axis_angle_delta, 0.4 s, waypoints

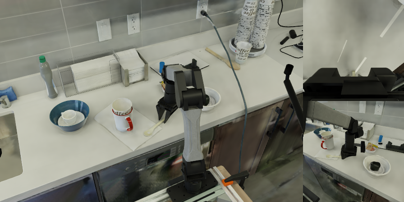R 336 -43 13, -2 8 -100, -90 -43 -1, 29. Camera -475 401 921, 68 -33 -65, -44 -90 -1

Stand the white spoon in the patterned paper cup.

position: 0.1 -0.1 0.0; rotation: -0.86 -0.08 -0.51 0.6; gripper: 0.0
